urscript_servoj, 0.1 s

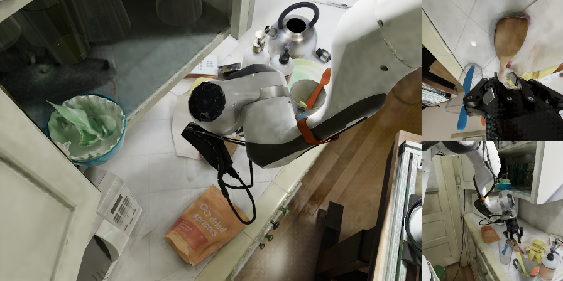R joints -12 21 11 -125 -41 132 146, 518 -85 73, -11 -42 -90, 90 -42 9, 44. Camera 432 353 870, 17 -42 -89, -93 -36 0
servoj([-0.2049, 0.3578, 0.1957, -2.1829, -0.7090, 2.3016, 2.5560])
rq_move(129)

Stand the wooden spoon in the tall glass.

servoj([-0.1903, 0.3654, 0.1758, -2.1885, -0.7365, 2.3382, 2.5992])
rq_move(127)
